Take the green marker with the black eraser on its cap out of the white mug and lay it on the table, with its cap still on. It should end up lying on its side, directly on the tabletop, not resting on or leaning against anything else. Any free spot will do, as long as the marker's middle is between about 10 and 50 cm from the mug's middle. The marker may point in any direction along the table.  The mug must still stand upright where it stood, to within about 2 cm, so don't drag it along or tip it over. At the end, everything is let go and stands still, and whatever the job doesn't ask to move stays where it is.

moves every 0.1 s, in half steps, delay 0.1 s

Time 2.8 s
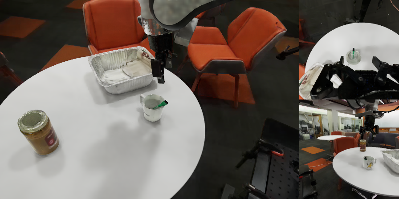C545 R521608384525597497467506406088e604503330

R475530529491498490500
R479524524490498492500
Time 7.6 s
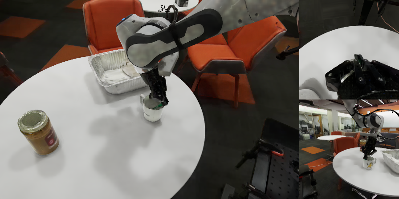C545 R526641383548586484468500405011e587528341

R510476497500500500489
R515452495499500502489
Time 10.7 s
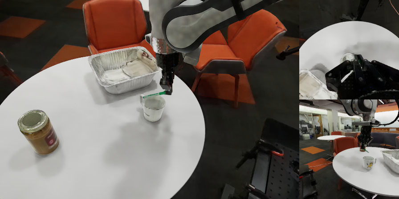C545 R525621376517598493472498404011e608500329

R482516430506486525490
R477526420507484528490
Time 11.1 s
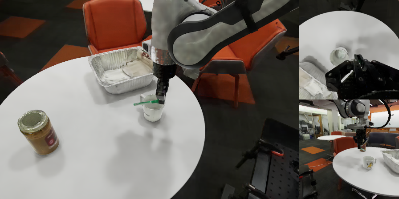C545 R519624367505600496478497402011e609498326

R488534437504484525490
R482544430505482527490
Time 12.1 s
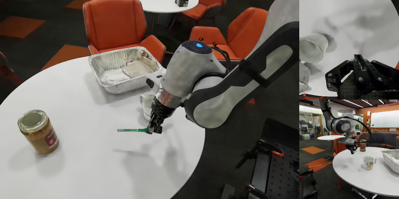C545 R509643348473596499497499400011e604502327

R492576468502490513490
R494572475503494510490
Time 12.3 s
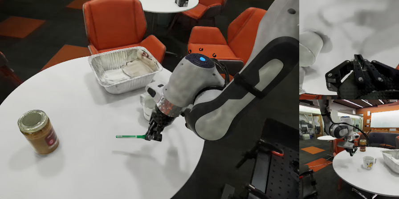C545 R508649346469595499499499400011e600505329

R493572476502494505490
R493562483503496503490
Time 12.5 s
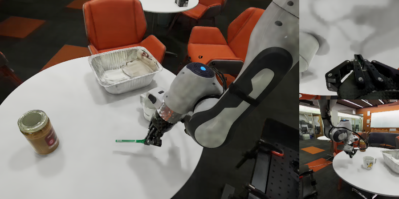C545 R508654344467595498500498400011e597508331

R491552490503496503490
R491538497503496503490
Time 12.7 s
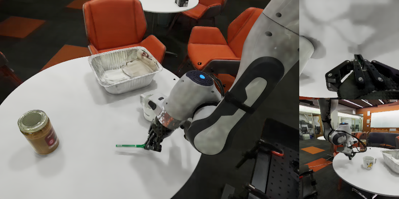C545 R508659342467594498500498400011e595511332

R494530500504496501490
R496518501506496502490
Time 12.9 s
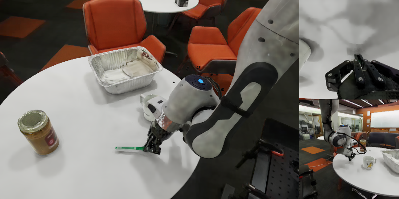C545 R508662342467594498500498400011e593514333

R496510501506496502490
R496504499506496502490
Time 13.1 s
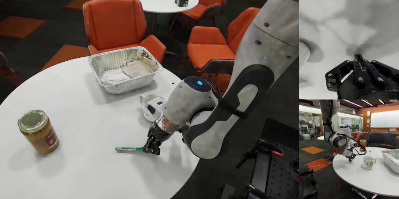C545 R508663342467594498500498400011e592515333

R497502497
hold
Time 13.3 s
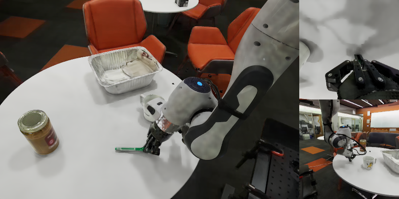C545 R507663342467594498500498400011e592515333

hold
R499502497502496501520
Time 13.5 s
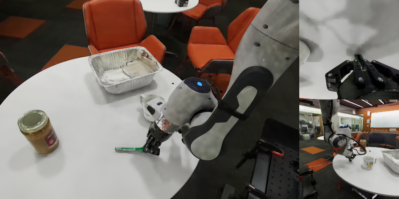C545 R507663342466594499501499400011e591515332

R501502498502498501520
R502502501500498500520
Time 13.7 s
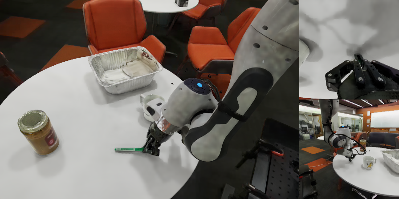C545 R507663342466594499501500400015e591515332

R502500501500498500510
hold
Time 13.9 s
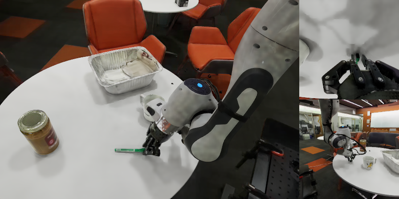C545 R507663342466594499502500400030e591515332

hold
hold
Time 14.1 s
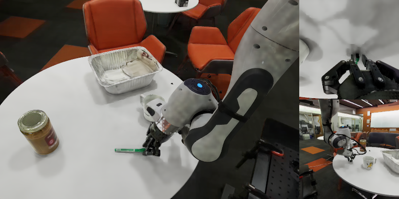C545 R507663342466594499502500400031e591515332

hold
hold
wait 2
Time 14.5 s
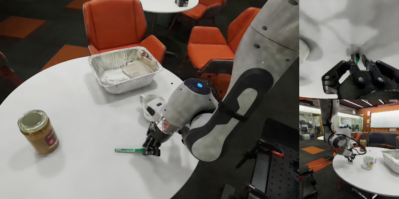C545 R507663342466594499502500400030e591515332

hold
R503486497500500500522
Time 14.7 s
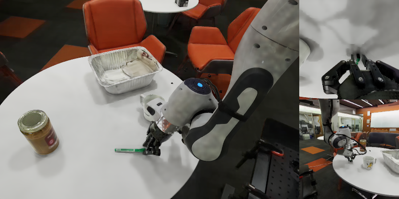C545 R507663343466594499502500400030e591515332

R506472496500500500522
R512442496500500500540
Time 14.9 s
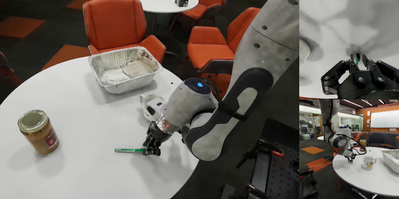C545 R507663343466594499502500400038e591515332

R518414498500500500540
R530384498499500497536
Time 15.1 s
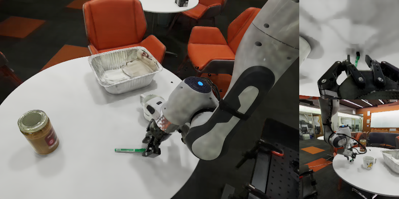C545 R506661343464593499502500400056e593514332

R544366496500500494527
R544394496501500492518
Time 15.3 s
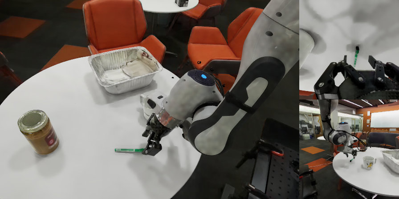C545 R505653343463593499502500400074e597509331

R542430494501500492509
R537468490500500494500
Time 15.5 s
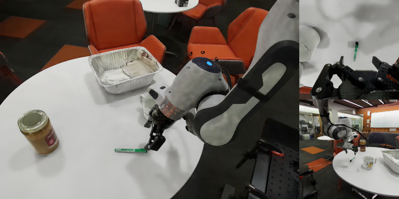C545 R506645344463593499502500400088e602504330

R532490488498502493500
R525498490498502493500
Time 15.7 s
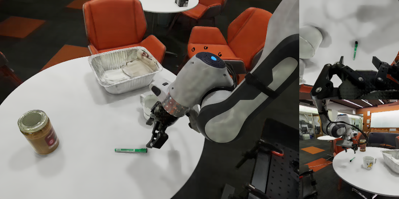C545 R508643343464593500503501400088e604502329

R520496492498502495500
R515492495
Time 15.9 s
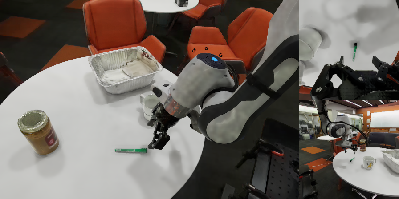C545 R509643343465594499503500400088e605502328

R510490497
R505492498
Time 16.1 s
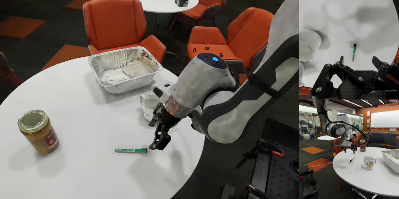C545 R510643342465594499503500400088e605501328

R503496499
hold
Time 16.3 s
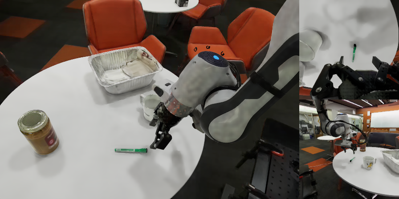C545 R511642342466594499503500400088e606500328

hold
hold
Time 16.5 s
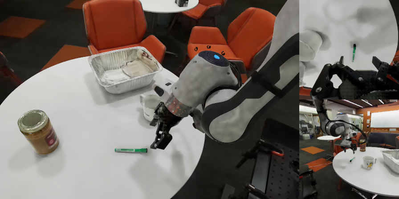C545 R511642342466594499502500400088e606500327

R497502501
R496502501
R496502501
R496502501
R496502501
R496502501
R496502501
R496502501
R496502501
R496502501
R496502501
R496502501
R496502501
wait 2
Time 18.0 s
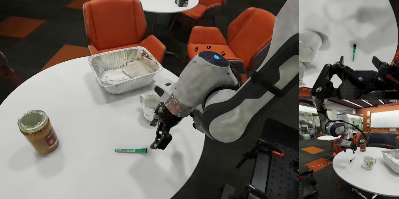C545 R511642342466594499502500400088e606500327

hold
hold
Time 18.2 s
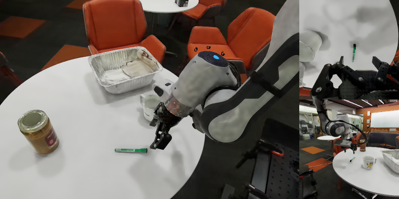C545 R511642342466594499502499400088e606500328

hold
hold
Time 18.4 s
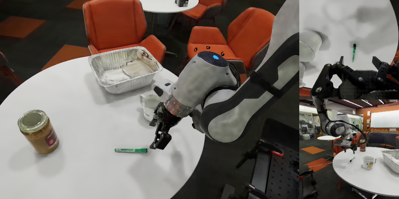C545 R511642342466594499502499400088e606500328

hold
hold
